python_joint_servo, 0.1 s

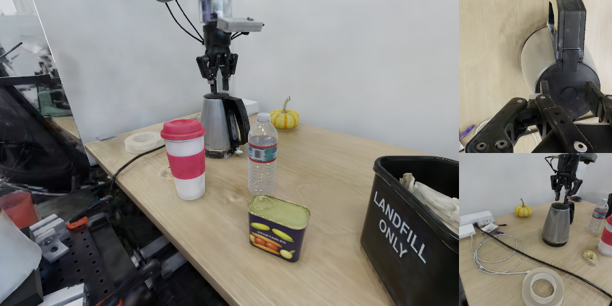R joints 12 12 1 -117 1 130 -82, 572 125 208, 0 0 -100, -100 -4 0, 44. Camera 133 -412 336, 59 68 -45, 74 -67 -3
arm.servo_j([0.204, 0.206, 0.012, -2.049, 0.021, 2.265, -1.434])
arm.gripper.move(0.044)

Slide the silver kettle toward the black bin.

arm.servo_j([0.158, 0.159, -0.010, -2.091, 0.029, 2.261, -1.496])
arm.gripper.move(0.058)
